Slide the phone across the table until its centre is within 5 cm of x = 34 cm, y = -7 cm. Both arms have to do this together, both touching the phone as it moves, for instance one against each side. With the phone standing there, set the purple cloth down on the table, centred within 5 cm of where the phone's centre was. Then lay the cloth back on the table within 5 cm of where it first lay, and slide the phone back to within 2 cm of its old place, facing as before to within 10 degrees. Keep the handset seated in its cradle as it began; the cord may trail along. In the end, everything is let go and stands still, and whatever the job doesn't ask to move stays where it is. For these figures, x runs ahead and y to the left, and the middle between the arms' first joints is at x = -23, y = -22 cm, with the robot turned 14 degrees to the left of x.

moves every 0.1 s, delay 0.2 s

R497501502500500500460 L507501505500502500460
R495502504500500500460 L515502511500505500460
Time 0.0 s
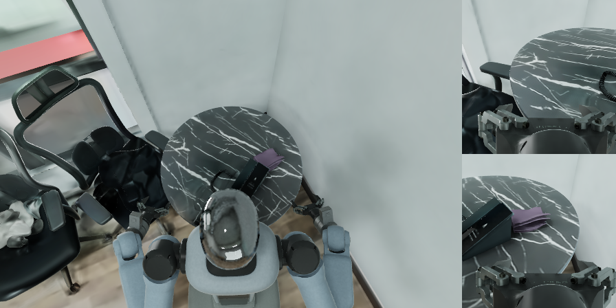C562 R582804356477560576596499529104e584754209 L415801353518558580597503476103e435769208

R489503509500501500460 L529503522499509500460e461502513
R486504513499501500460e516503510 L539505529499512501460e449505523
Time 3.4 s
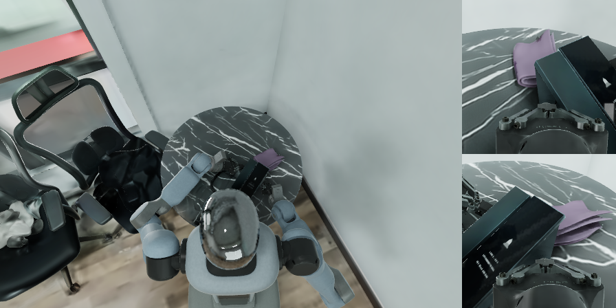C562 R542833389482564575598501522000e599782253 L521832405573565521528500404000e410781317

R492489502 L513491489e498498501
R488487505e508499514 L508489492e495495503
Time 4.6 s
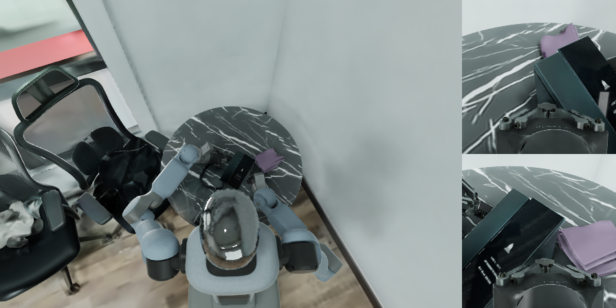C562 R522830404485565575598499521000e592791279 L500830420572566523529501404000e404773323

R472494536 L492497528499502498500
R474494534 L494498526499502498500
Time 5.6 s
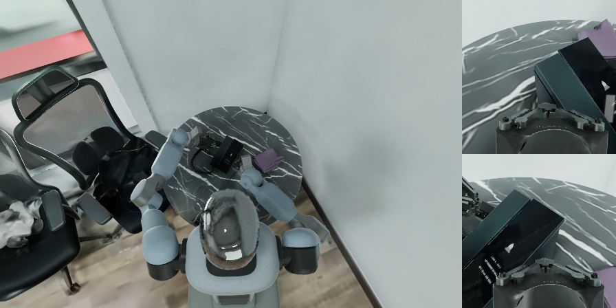C562 R510832424483565574598500521000e588787307 L489831441572565523529501404000e413765337

R500503500 L500504499
R500503499 L501504499
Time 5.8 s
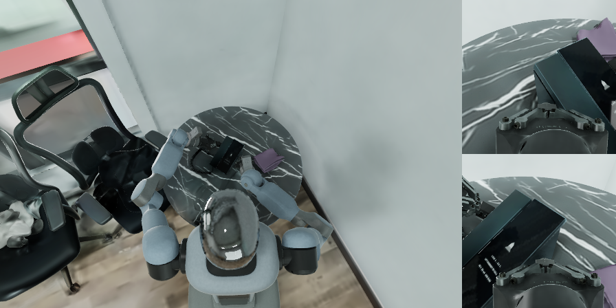C562 R510832424483564575598500522000e590786307 L489832441573565522529501404000e413764337

R499502499e506495505 L502503498
R499501498e505495506 L502501498
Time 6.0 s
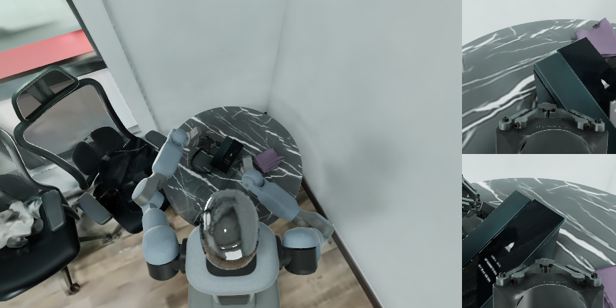C562 R510832425482564575597501522000e591786308 L489832441573565521528500404000e414764338

L502500498
L502501498
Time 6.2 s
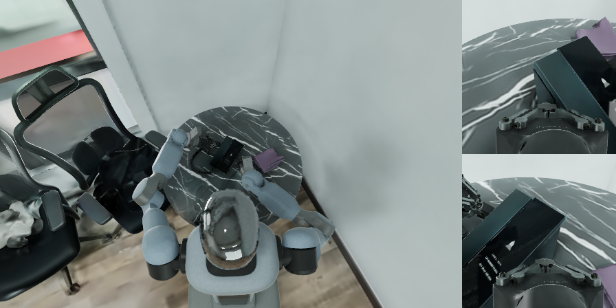C562 R510833424482564575597501523000e592785309 L489833441573565521528500404000e414764338

L502501498
L502500498
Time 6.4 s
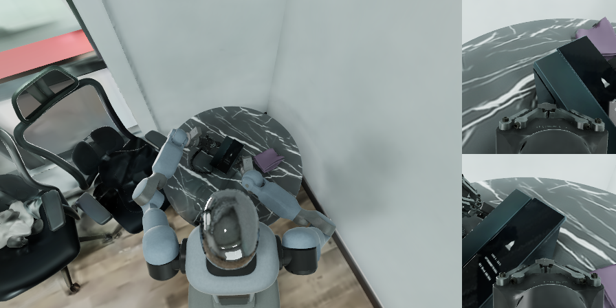C562 R510832424482564575597501523000e592785309 L489832440573565521527500404000e414764338

L502500499
L502500499
L502500499
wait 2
R502499499 L497498502
R504497498 L492495506
R508493495499493496500 L481490514
R511491493497486491500e535467520 L471485522500497500500
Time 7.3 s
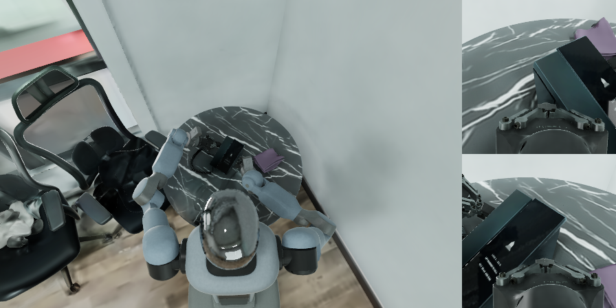C562 R511832424481564575597501523000e594784309 L489832440574565520526499403000e415763339

R515484497496480487500e542452531 L472488521500496500500
R515479500495474485500 L479492515
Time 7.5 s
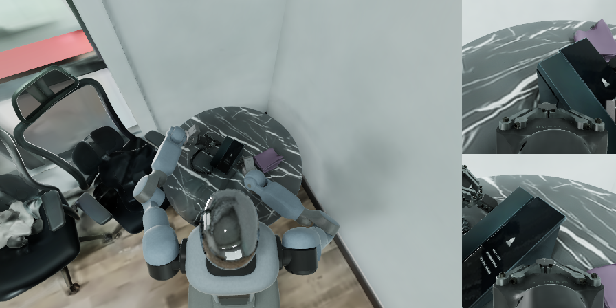C562 R513831421477569569593495537000e602776314 L483829444574565520527499404000e415760342

R517479502495474485514 L489496508
R520479504495474484505 L493497506
